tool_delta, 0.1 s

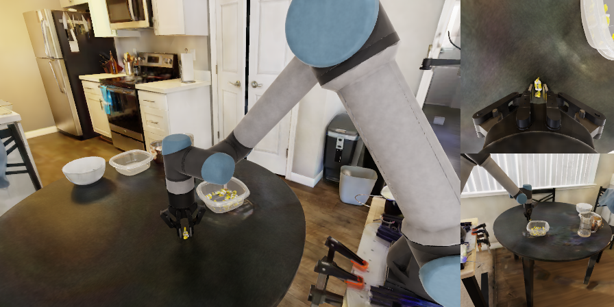R -143 524 600, 0 100 0, 98 0 21, 22. Camera 551, 0 41 91, 100 1 0

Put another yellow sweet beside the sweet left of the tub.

R500500493500500500499
